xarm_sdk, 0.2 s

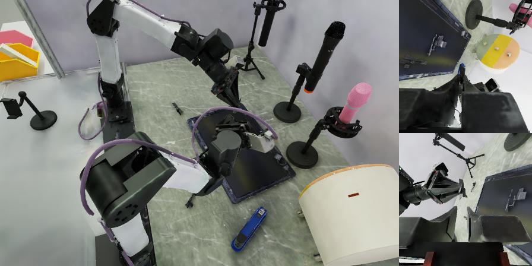R 359 -44 175, 65 76 -8, 33 -37 -87, 23. L 400 17 176, 57 -51 -65, 52 -39 76, 9. Camera 118 -482 741, 19 59 -79, 96 -29 1
right.set_servo_cartesian([359.0, -44.2, 174.9, -95.0, -29.0, -38.1])
right.set_gripper_position(224)
left.set_servo_cartesian([400.5, 16.8, 176.1, 130.4, 2.5, 50.5])
left.set_gripper_position(90)

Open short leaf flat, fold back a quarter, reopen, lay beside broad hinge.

right.set_servo_cartesian([360.5, -41.4, 185.8, -92.0, -12.9, -39.3])
right.set_gripper_position(217)
left.set_servo_cartesian([399.6, 17.0, 172.3, 131.0, 2.6, 50.6])
left.set_gripper_position(0)
